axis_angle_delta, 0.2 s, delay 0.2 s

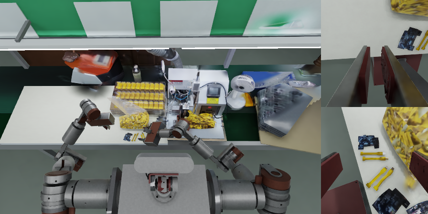R 413 140 107, 26 72 -64, 94 -34 0, 77. L 447 371 132, 0 -14 -99, 0 -99 14, 11. Camera -91 -1 1302, 51 2 -86, 1 -100 -2

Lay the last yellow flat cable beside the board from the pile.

right position: -0.2 -0.7 0.6; rotation: -0.73 -0.61 0.30 0.2; gripper: 7.7
left position: -0.3 -0.2 -0.1; rotation: 0.59 0.81 -0.04 0.4; gripper: 1.1
